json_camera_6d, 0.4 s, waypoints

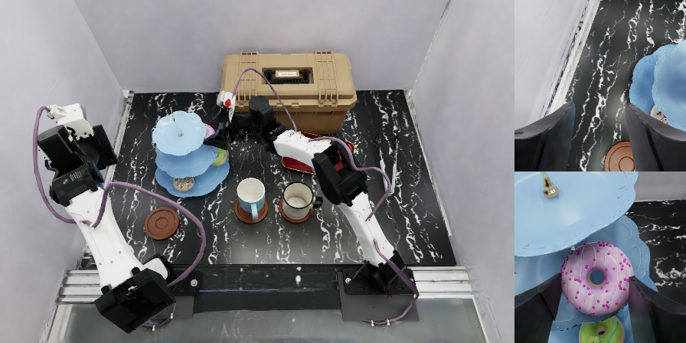R -154 -123 986, -100 0 9, 5 -85 52, 61. L -409 -52 812, -26 -47 84, 95 -28 13, 49. Camera 947, -3 -51 -86
{"right": {"position": [-0.154, -0.123, 0.986], "rotation": [-0.076, -0.519, -0.851, 0.051, -0.855, 0.517], "gripper": 0.061}, "left": {"position": [-0.409, -0.052, 0.812], "rotation": [-0.178, -0.834, -0.523, 0.949, -0.285, 0.132], "gripper": 0.049}}

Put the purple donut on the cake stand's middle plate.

{"right": {"position": [-0.157, -0.120, 0.994], "rotation": [-0.078, -0.527, -0.846, 0.063, -0.850, 0.523], "gripper": 0.053}, "left": {"position": [-0.409, -0.052, 0.812], "rotation": [-0.177, -0.833, -0.524, 0.950, -0.285, 0.131], "gripper": 0.050}}
